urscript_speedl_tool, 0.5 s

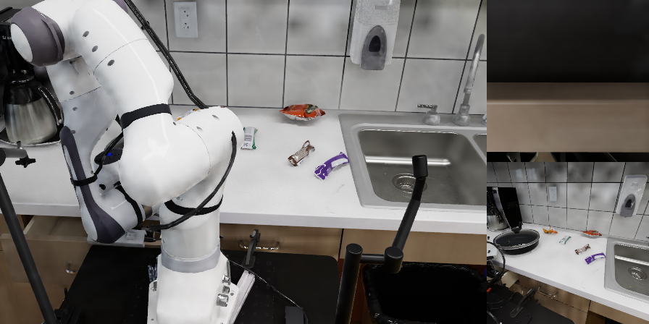R -290 895 989, 1 99 17, -100 0 6, 62. Camera 950, 0 52 85, 100 -1 0

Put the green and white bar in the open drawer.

speedl(in_tool([-0.004, 0.000, -0.052, 0.00, 0.04, 0.00]), a=5)
rq_move(75)
